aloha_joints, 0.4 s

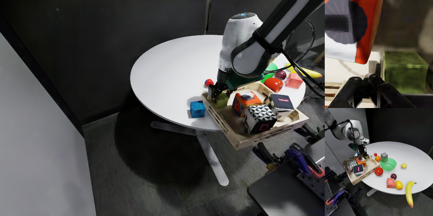R joints 4 31 6 -129 -9 159 24, 524 107 42, 0 0 -100, 10 99 0, 66. Camera 144 540 546, 66 -25 -71, -43 -90 -8
[0.069, 0.543, 0.112, -2.243, -0.163, 2.784, 0.426, 0.75]

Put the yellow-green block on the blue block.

[0.074, 0.558, 0.108, -2.232, -0.165, 2.788, 0.431, 0.75]
